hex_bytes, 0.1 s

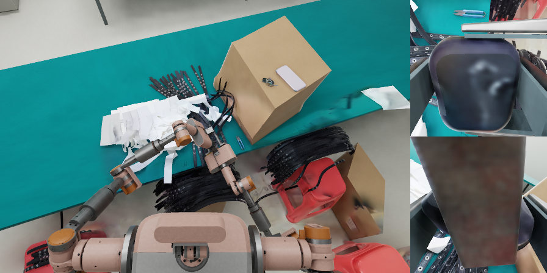R 50 1137 582, -36 11 93, 82 -43 37, 54. L 46 1129 589, 50 84 23, 42 0 -91, 52. Camera 1419, 1 88 47, 100 -2 0

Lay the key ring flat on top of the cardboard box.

800800800800800800D24800800800800800800337
